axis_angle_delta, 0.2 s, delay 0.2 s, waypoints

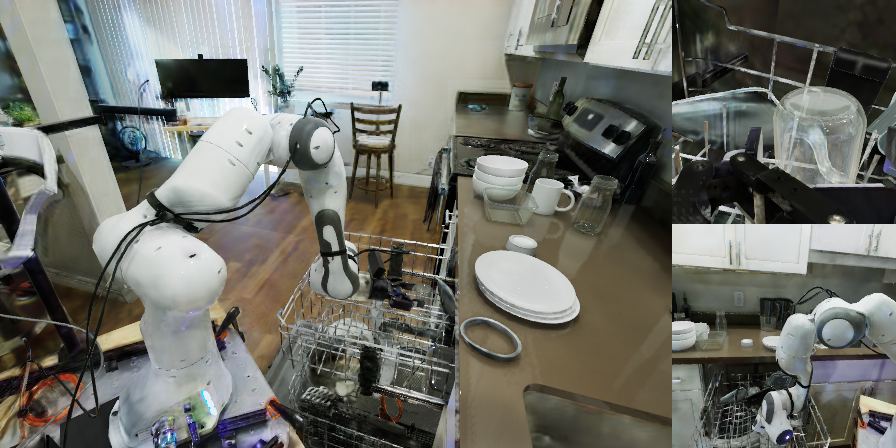R 647 -40 -188, 79 -58 -18, -56 -81 15, 85. Camera -25 -506 484, 52 71 -48, 81 -59 2

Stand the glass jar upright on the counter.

position: 0.4 0.0 -0.8; rotation: 0.33 0.84 0.43 1.3
